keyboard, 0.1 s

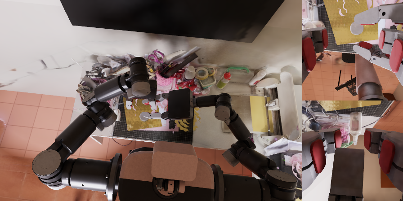R -21 1137 353, -86 51 5, -5 0 -100, 52. L -37 1099 355, 0 100 -5, 100 0 -6, 106. Camera 1296, 1 94 33, 100 -1 0

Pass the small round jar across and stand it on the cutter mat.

R> d2 r1 x2 L> a1 r1 x1
